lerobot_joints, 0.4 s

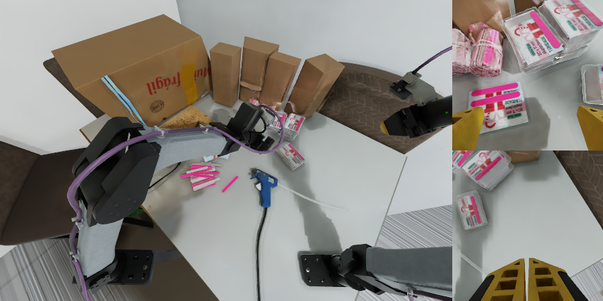R joints -26 94 95 -75 -17 -44, 331 -424 219, 36 14 -92, 34 -94 -1, 0. L joints -46 130 92 -1 0 2, 424 -122 63, 55 -55 -63, -73 -69 -3, 92. Camera 61 -2 547, 51 1 -86, 1 -100 0
{"right_j1.pos": -26.5, "right_j2.pos": 94.0, "right_j3.pos": 94.8, "right_j4.pos": -74.8, "right_j5.pos": -16.7, "right_j6.pos": -44.0, "right_grip.pos": 0, "left_j1.pos": -45.6, "left_j2.pos": 130.3, "left_j3.pos": 92.0, "left_j4.pos": -0.8, "left_j5.pos": -0.4, "left_j6.pos": 1.9, "left_grip.pos": 99}

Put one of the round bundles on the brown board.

{"right_j1.pos": -26.5, "right_j2.pos": 94.0, "right_j3.pos": 94.8, "right_j4.pos": -74.7, "right_j5.pos": -16.7, "right_j6.pos": -44.0, "right_grip.pos": 0, "left_j1.pos": -39.4, "left_j2.pos": 129.1, "left_j3.pos": 90.2, "left_j4.pos": 7.4, "left_j5.pos": 4.6, "left_j6.pos": -1.9, "left_grip.pos": 100}
